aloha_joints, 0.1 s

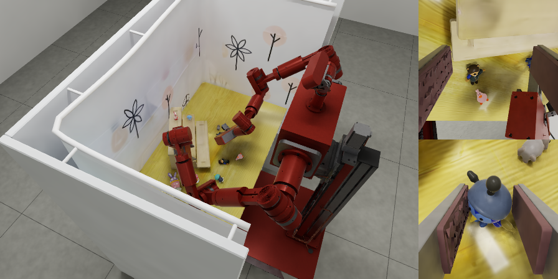R joints -36 112 5 -72 16 111 109, 385 -76 35, 56 -27 -78, -45 -89 -1, 28. L joints -134 -91 119 -99 -53 117 -91, 424 161 164, -6 -46 -88, 54 -76 36, 54. Camera 35 825 1302, 25 -54 -80, -91 -42 0
[-2.341, -1.596, 2.076, -1.727, -0.928, 2.035, -1.580, 0.58, -0.624, 1.957, 0.079, -1.259, 0.282, 1.942, 1.897, 0.30]

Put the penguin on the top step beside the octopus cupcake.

[-2.235, -1.541, 1.934, -1.759, -0.978, 2.060, -1.730, 0.58, -0.641, 1.954, 0.099, -1.266, 0.252, 1.949, 1.874, 0.22]
